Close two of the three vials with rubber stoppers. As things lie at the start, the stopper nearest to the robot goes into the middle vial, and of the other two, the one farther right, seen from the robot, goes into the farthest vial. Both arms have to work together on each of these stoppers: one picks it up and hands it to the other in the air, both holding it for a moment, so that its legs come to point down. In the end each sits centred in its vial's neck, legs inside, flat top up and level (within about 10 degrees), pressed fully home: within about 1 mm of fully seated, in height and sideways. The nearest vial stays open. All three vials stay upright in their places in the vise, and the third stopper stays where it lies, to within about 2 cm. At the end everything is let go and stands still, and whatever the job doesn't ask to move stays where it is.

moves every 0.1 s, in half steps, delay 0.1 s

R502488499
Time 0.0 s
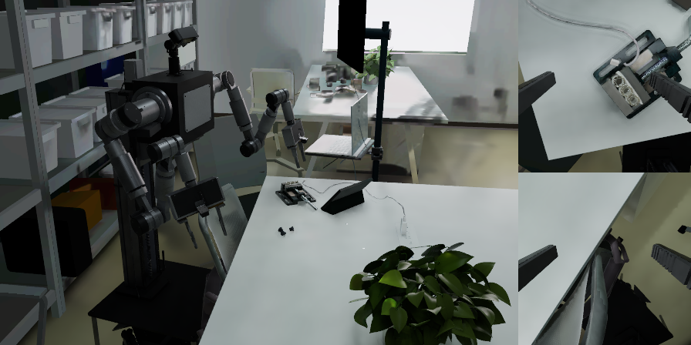C519 R466678601530595487413522455092e423667625 L549679786527596489467499406092e498663812

R509472500
R513468498
R511476499
R513476498499500498460
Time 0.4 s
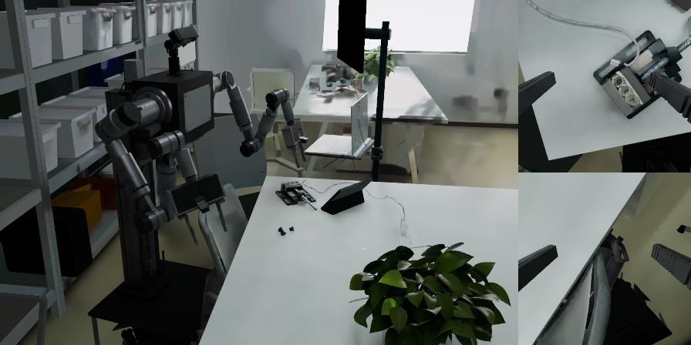C519 R467674601530595488413522456092e427665622 L549679786527596489467499406092e498663812

R517472498499500498460
R521470496501500497464
R519472497501500497477
R513482498499502498490
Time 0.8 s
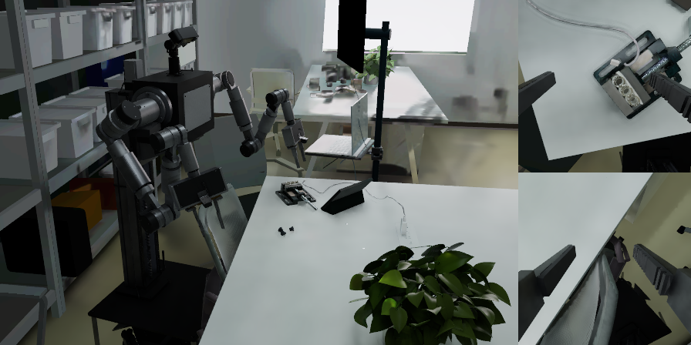C519 R469669600530595488413522455051e431662619 L549679786526596490467499406092e498663812

R507492501499502498495
R505496502
R506496499
R506496499
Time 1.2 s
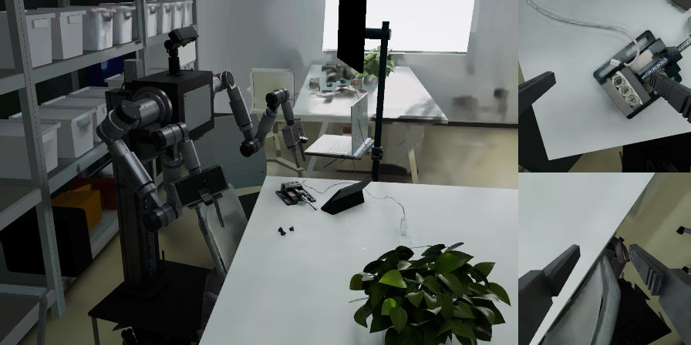C519 R470668600530595487413522456048e433661618 L549679786526596490467499406092e498663812

R506496499
R504498500
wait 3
R501500502499498498500e499500503
R504500503498494501500e501500502
R511502504499488503500e505498504
R517504507496482502500e506500508
R522504511496476502500e507500510
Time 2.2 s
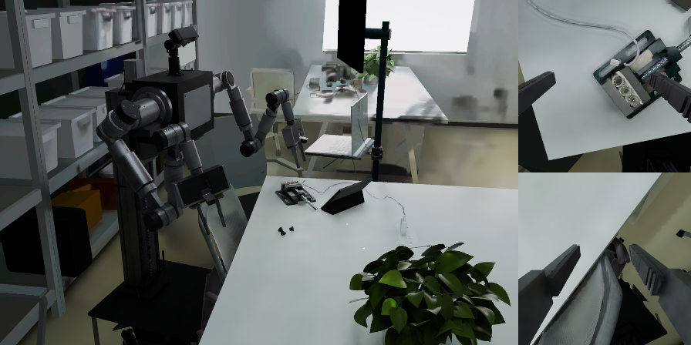C519 R472668601530595488416520449048e434661619 L549679786526596490467499406092e498663812

R525506514496470505500e510498511
R529506517494466505500e511496512
R534506519494462505500e513496516
R539508523494458505500e514496518
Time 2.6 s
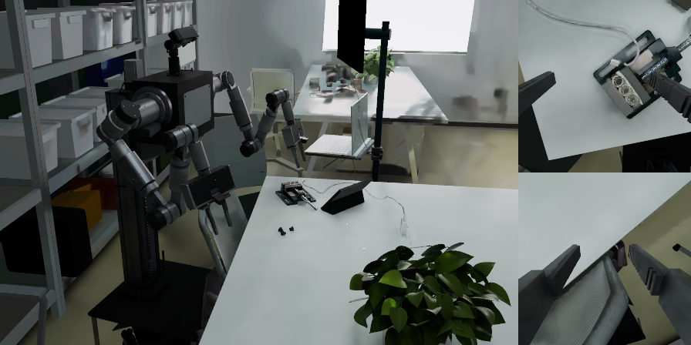C519 R478670604529595492432515429048e436660622 L549679786526596490467499406092e498663812

R540510527493452504500e514496520
R542512530491448505500e514496520
R547512535491446505500e515494521
R549512538491444505500e518492522
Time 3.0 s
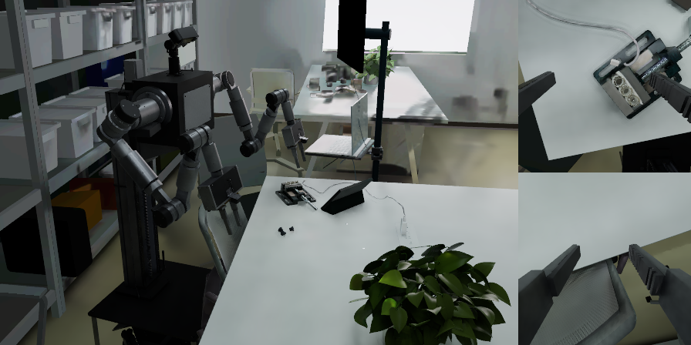C519 R487672610527596497463508407048e439659626 L549679786526596490467499406092e498663812

R549514543491440505500e519490524
R550514544491438505500e517490525
R550516549490436503500e518490527
R550516553489434501500e516490528
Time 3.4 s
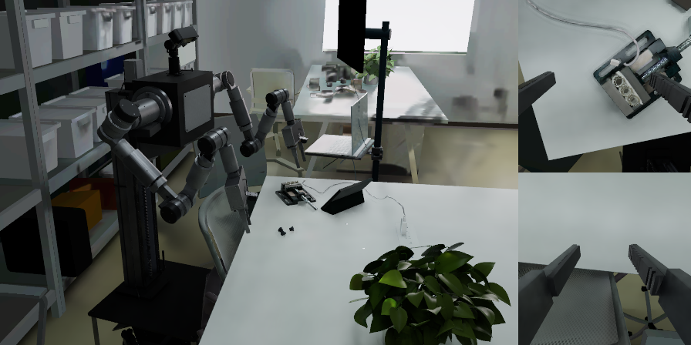C519 R497676619524597502509500400048e443657631 L549679786526596489467499406092e498663812

R549518556489432501500e516490528
R545518558487432502500e516488528
R544518561487432502500e516486528
R543518563489430501500e516486528
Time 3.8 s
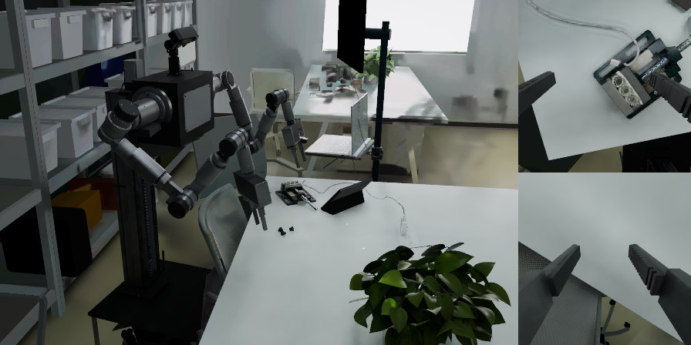C519 R507680631520598506557493418048e446654636 L549679786526596489467499406092e498663812

R540520565489430501500e515486529
R535522565489432501500e514488527
R534522566488432499500e512488528
R531520565490434498500e512488528
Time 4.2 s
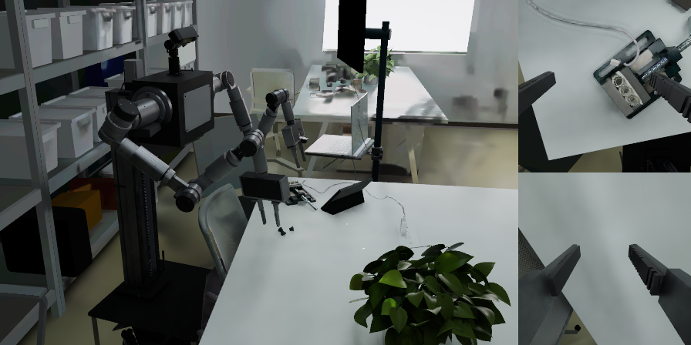C519 R515684644516598507590488459048e449652642 L549679786526596489467499406092e498663812

R525520563491436500500e511486526
R523520562491436500500e511486526
R519520560490438498500e508488525
R517520556490442498500e507488523
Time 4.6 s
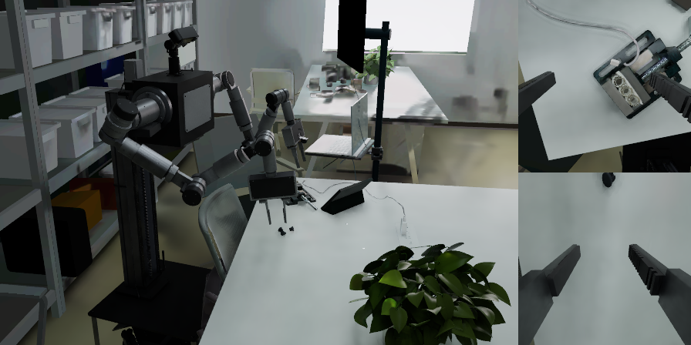C519 R520689657513599507599486507048e452649647 L549679786526596489467499406092e498663812

R514522554491446500500e507488523
R513520552491448500500e506488521
R508518547493452499500e506490520
R506516542493456499500e503492519
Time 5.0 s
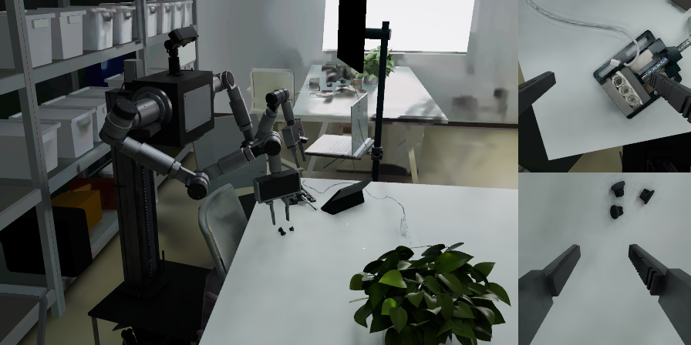C519 R523693667511599506589488545047e453646652 L549679786526596489467499406092e498663812

R504516538494460501500e505492518
R504514534496464500500e504492516
R504512529496470500500e502494513
R503510523496474500500e501494511
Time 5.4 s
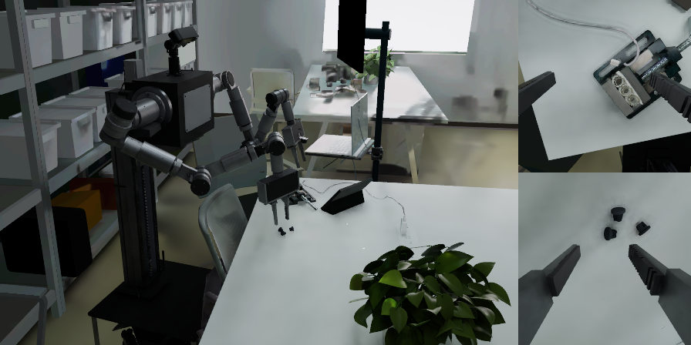C519 R523696674509600504573491567047e454645655 L549679786526596490467499406092e498663812

R503508519497478499500e500496509
R500506513497486499500e498500505
R500504509500492500500e499500503
R500502504e499500503
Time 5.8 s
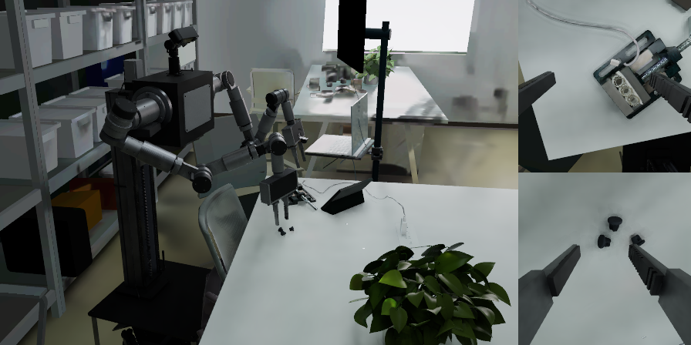C519 R524698677509600503565492576047e454644656 L549679786526596490467499406092e498663812

hold
hold
hold
hold
R499508507500504500484 L500500500500500500460
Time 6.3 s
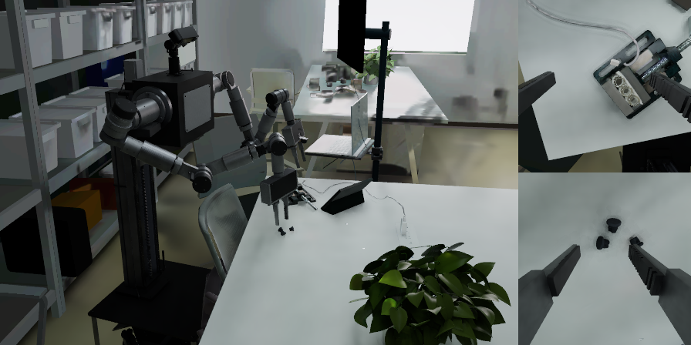C519 R524698677508600504565492576047e454644657 L549679786526596490467499406092e498663812

R499516512500510500484 L500500500500500500460
R498518514500510500491 L500500500500500500460
R497516513500508500500 L500500500500500500461
R498512510 L500500500500500500474
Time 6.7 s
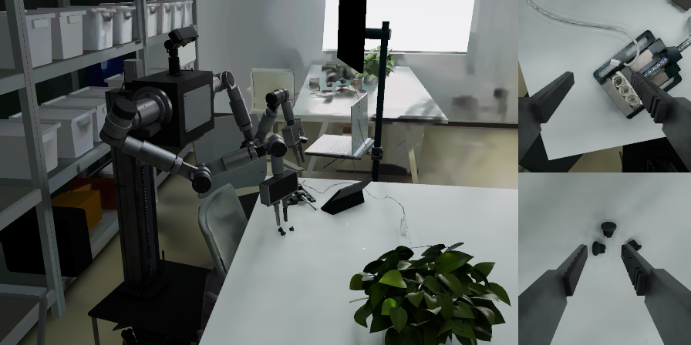C519 R524701680509600503570491571033e453644658 L549679786526596489467499406043e498663812

R498512510503506501500 L500500500500500500487
R497512508503506501500 L500500500500500500495
R499510507500506500500
R499510507
